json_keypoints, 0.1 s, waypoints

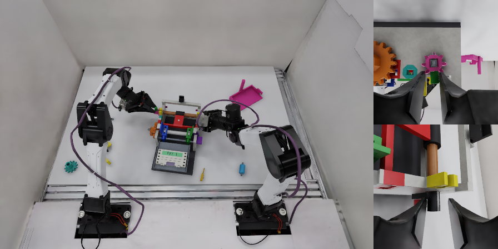R 402 -97 92, 51 78 -37, 69 -12 71, 30. L 439 136 99, -10 -55 -83, 99 -16 -2, 23. Camera -170 -14 946, 53 -1 -85, -1 -100 0
{"right": {"points": [340.6, -190.6, 136.6, 384.4, -94.4, 74.4, 419.3, -100.2, 110.3]}, "left": {"points": [451.0, 202.1, 198.2, 460.1, 132.8, 98.3, 417.9, 139.5, 99.0]}}

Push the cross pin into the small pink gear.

{"right": {"points": [324.4, -209.0, 141.3, 367.5, -114.1, 76.7, 403.3, -119.8, 112.0]}, "left": {"points": [452.2, 216.9, 221.8, 463.9, 144.8, 124.2, 420.8, 151.6, 123.7]}}
